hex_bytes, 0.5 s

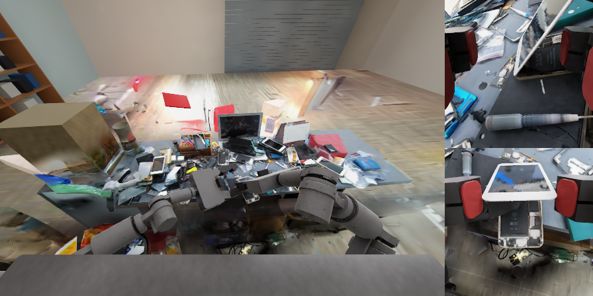R 140 644 470, -19 81 56, 94 0 33, 62. L 93 691 532, 75 38 54, 38 42 -82, 106. Base. Camera 756, 0 66 75, 100 0 0

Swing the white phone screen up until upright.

7F47FC8548088027FE9288137F980180083B7EB0008008007FB
